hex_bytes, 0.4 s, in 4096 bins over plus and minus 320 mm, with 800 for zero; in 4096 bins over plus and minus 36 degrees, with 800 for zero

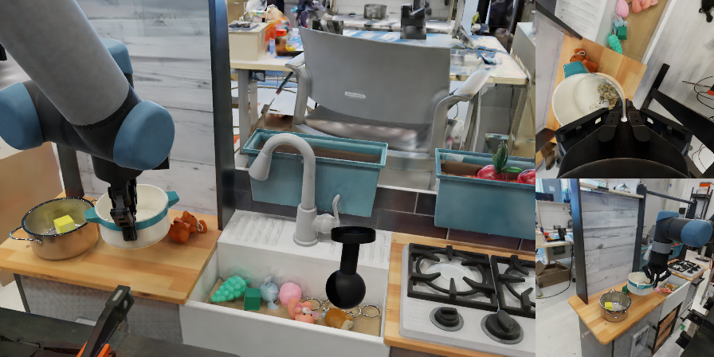R -226 480 673, 0 100 1, 14 1 -99, 5. Camera 583, 0 50 87, 100 0 0

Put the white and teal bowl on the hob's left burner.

9758FE6B0800800800FFF
